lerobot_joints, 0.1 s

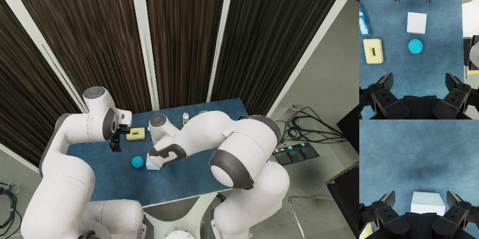R joints 20 5 22 -145 -5 149 92, 338 56 103, 0 -2 -100, -100 1 0, 85. L joints 0 -41 0 -155 -1 112 45, 323 246 301, -2 -1 -100, -100 0 2, 85. Camera -140 -4 1143, 56 -3 -83, -6 -100 -1
{"right_j1.pos": 20.4, "right_j2.pos": 5.0, "right_j3.pos": 21.6, "right_j4.pos": -145.3, "right_j5.pos": -4.7, "right_j6.pos": 149.3, "right_j7.pos": 91.5, "right_grip.pos": 100, "left_j1.pos": -0.1, "left_j2.pos": -41.3, "left_j3.pos": -0.4, "left_j4.pos": -154.6, "left_j5.pos": -1.0, "left_j6.pos": 112.4, "left_j7.pos": 45.4, "left_grip.pos": 100}

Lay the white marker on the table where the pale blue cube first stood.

{"right_j1.pos": 17.6, "right_j2.pos": -2.1, "right_j3.pos": 20.1, "right_j4.pos": -153.6, "right_j5.pos": 1.2, "right_j6.pos": 151.5, "right_j7.pos": 77.5, "right_grip.pos": 100, "left_j1.pos": -0.1, "left_j2.pos": -41.3, "left_j3.pos": -0.4, "left_j4.pos": -154.6, "left_j5.pos": -1.0, "left_j6.pos": 112.4, "left_j7.pos": 45.4, "left_grip.pos": 100}
